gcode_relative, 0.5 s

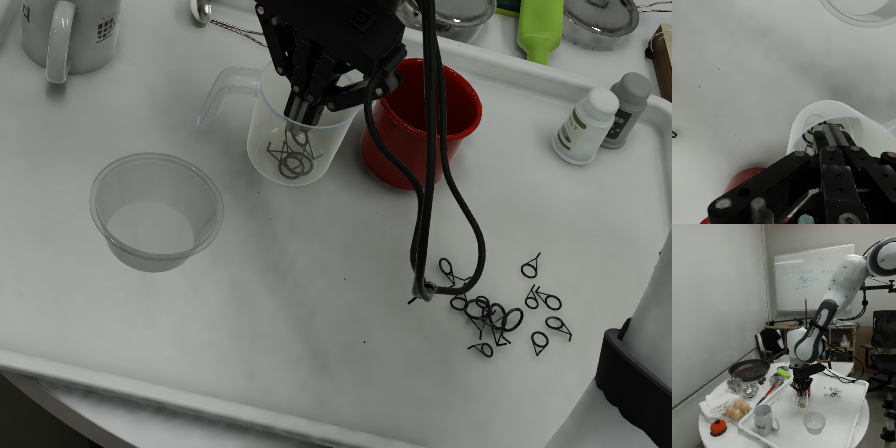R 531 127 76, -10 2 -99, 46 89 -3, 1. Camera -93 177 705, 64 -11 -76, 14 -95 26

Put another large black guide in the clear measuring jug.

G91 G1 X0.1 Y-0.5 Z-5.0 A-0.2 B-0.1 C-0.4 S0.1
